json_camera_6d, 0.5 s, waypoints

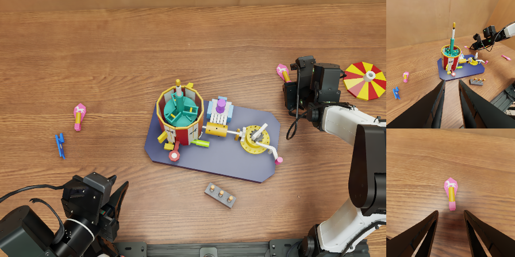R 286 -120 939, -10 -37 92, 98 -18 4, 45. L -143 107 621, 43 -60 68, 89 39 -22, 25. Camera 886, 0 -33 -94
{"right": {"position": [0.286, -0.120, 0.939], "rotation": [-0.154, -0.913, -0.379, 0.983, -0.181, 0.037], "gripper": 0.045}, "left": {"position": [-0.143, 0.107, 0.621], "rotation": [0.129, -0.703, -0.699, 0.894, 0.387, -0.224], "gripper": 0.025}}

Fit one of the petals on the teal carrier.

{"right": {"position": [0.286, -0.120, 0.939], "rotation": [-0.153, -0.913, -0.379, 0.983, -0.180, 0.036], "gripper": 0.047}, "left": {"position": [-0.145, 0.100, 0.608], "rotation": [0.200, -0.637, -0.744, 0.880, 0.451, -0.150], "gripper": 0.025}}
